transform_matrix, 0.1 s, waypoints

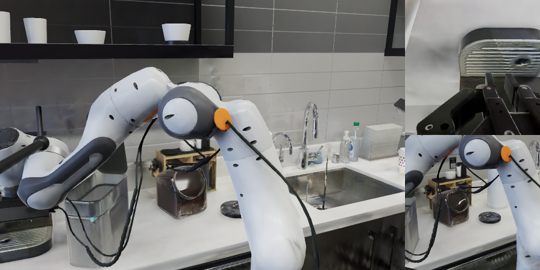R 447 568 143, 54 3 -84, -3 100 2, 17. Camera -591 382 617, 92 -32 -23, -33 -94 0
matrix: -0.839 -0.033 0.543 0.447 -0.019 0.999 0.031 0.568 -0.544 0.016 -0.839 0.143; gripper: 0.017

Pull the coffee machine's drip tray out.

matrix: -0.809 0.031 0.587 0.492 0.024 1.000 -0.021 0.574 -0.587 -0.003 -0.809 0.093; gripper: 0.016
